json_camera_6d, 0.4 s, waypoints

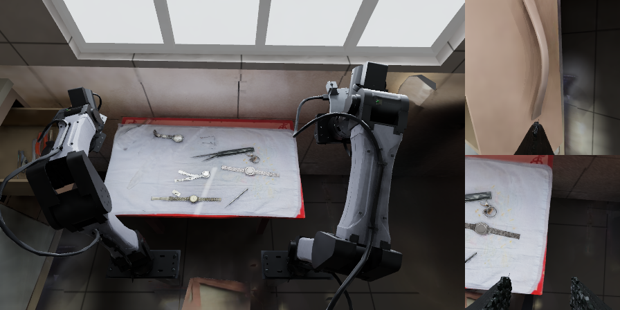R 239 -55 667, -3 8 100, 100 -2 3, 43. L -490 -32 831, -61 26 74, 77 40 49, 0. Camera 856, 1 -51 -86
{"right": {"position": [0.239, -0.055, 0.667], "rotation": [-0.022, -0.997, 0.077, 0.999, -0.020, 0.030], "gripper": 0.043}, "left": {"position": [-0.490, -0.032, 0.831], "rotation": [0.170, -0.876, 0.451, 0.771, 0.403, 0.493], "gripper": 0.000}}

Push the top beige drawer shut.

{"right": {"position": [0.239, -0.054, 0.667], "rotation": [-0.017, -0.997, 0.077, 1.000, -0.015, 0.026], "gripper": 0.044}, "left": {"position": [-0.525, -0.024, 0.854], "rotation": [0.112, -0.890, 0.442, 0.653, 0.401, 0.642], "gripper": 0.000}}
